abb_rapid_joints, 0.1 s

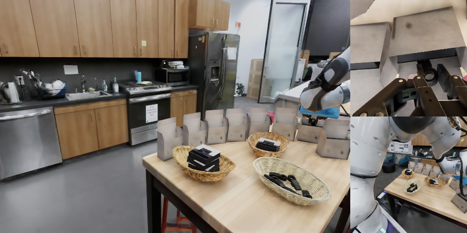R joints -27 26 -17 -105 -15 161 37, 551 -534 113, 23 -50 -84, 90 43 -1, 25. Camera 77 516 423, 84 -45 -31, -47 -88 1
MoveAbsJ [-27.2,26.2,-17.3,-104.6,-15.0,161.3,37.5], vmax, fine, tool0;
g_MoveTo 25.1;

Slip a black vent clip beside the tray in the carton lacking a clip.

MoveAbsJ [-27.0,27.8,-17.7,-104.2,-15.1,163.1,38.1], vmax, fine, tool0;
g_MoveTo 0.2;
